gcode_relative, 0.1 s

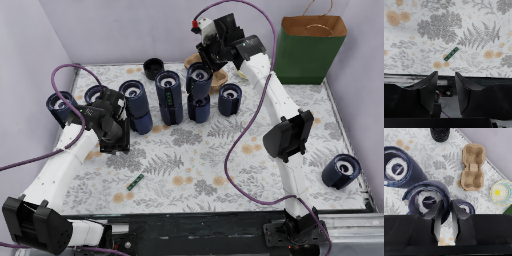R 510 -61 265, 60 47 -65, 66 -75 7, 16. L 248 231 186, 35 1 -94, -1 -100 -1, 34. Camera -178 11 952, 54 -1 -84, -6 -100 -3

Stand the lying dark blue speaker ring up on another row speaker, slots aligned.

T1 G91 G1 X-0.2 Y0.3 Z-1.9 A-0.3 B0.4 C0.3 S0.0
T2 G91 G1 X0.0 Y0.0 Z0.0 A0.0 B0.0 C0.0 S34.4
